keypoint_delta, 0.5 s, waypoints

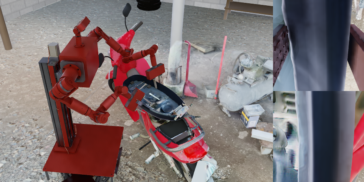R 77 1256 1616, 69 69 22, -53 69 -50, 82. L 178 1201 1832, 20 98 -9, 78 -10 62, 39. Camera 1937, 0 56 83, 100 0 0

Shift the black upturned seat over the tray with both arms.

R505504498503498501497503496 L500500500469504476531496524
